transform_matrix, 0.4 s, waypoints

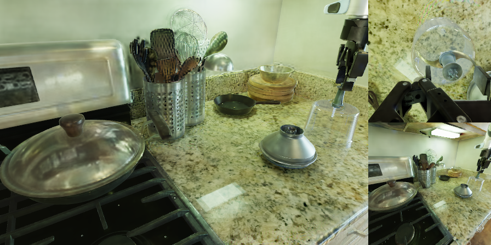R 524 -166 170, -1 -1 -100, -72 70 0, 60. Camera 187 498 366, 79 -41 -45, -47 -89 -1
matrix: -0.697 -0.717 -0.009 0.524 -0.717 0.697 -0.007 -0.166 0.011 0.002 -1.000 0.170; gripper: 0.060

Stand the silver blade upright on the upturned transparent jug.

matrix: -0.698 -0.716 -0.005 0.525 -0.716 0.698 -0.007 -0.166 0.008 -0.001 -1.000 0.237
